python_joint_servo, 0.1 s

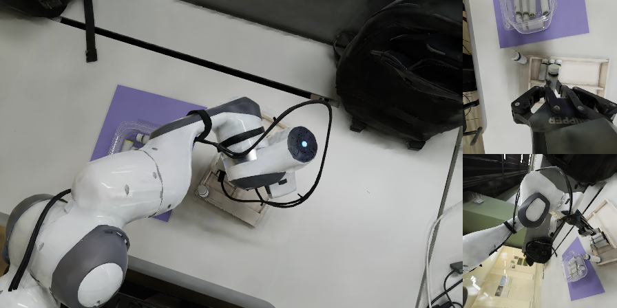R joints 14 48 -42 -104 53 117 42, 551 -186 89, -8 31 -95, 98 -14 -13, 22. Camera 353 -221 1334, 18 6 -98, 29 -96 -1
arm.servo_j([0.250, 0.844, -0.741, -1.819, 0.929, 2.037, 0.733])
arm.gripper.move(0.022)

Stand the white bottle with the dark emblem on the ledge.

arm.servo_j([0.086, 0.815, -0.657, -1.829, 1.008, 1.874, 0.526])
arm.gripper.move(0.000)
